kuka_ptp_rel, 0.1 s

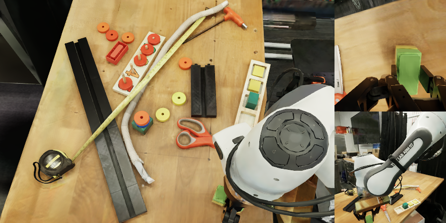R joints 26 12 10 -124 -4 137 55, 457 326 44, 0 0 -100, 31 95 0, 32. Camera 574 450 685, 5 -44 -90, -100 -8 -1

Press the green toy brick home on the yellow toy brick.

PTP_REL {A1 0.02, A2 0.35, A3 -0.03, A4 -0.02, A5 -0.11, A6 0.36, A7 0.08}
GRIP(0.4)
